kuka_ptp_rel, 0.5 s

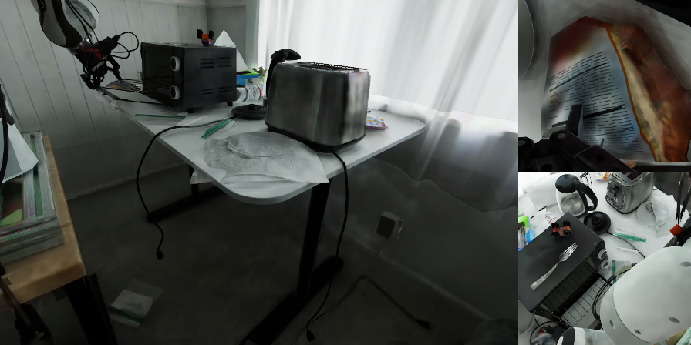R joints 35 34 26 -116 -81 150 14, 335 555 34, 44 18 -88, -81 -35 -48, 89. Camera 119 -658 250, 56 67 -48, 78 -63 3

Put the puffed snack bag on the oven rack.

PTP_REL {A1 0.15, A2 0.07, A3 -0.17, A4 0.14, A5 0.07, A6 0.10, A7 -0.10}
GRIP(88.8)
